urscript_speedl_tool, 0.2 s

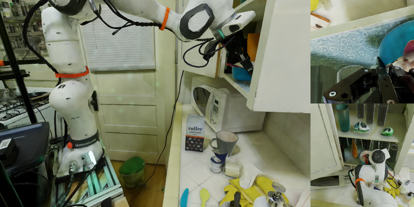R 358 114 573, 60 80 -4, 33 -20 92, 7. Camera 529, -1 37 93, 100 4 0

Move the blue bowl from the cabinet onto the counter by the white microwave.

speedl(in_tool([0.106, -0.009, -0.085, -0.04, 0.01, -0.05]), a=5)
rq_move(255)
